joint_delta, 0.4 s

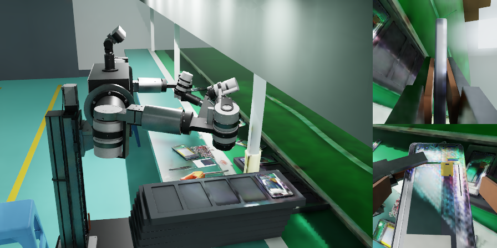R joints -4 71 17 -99 65 58 57, 542 -39 264, 47 65 -60, 55 -74 -38, 74. L joints 4 85 -5 -105 160 -75 21, 565 27 234, 83 -43 -34, 22 -31 93, 8. Camera 84 -1769 878, 13 93 -34, 99 -14 0

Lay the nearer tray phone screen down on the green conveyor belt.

R506485503482508505504500 L500500500500500500500492
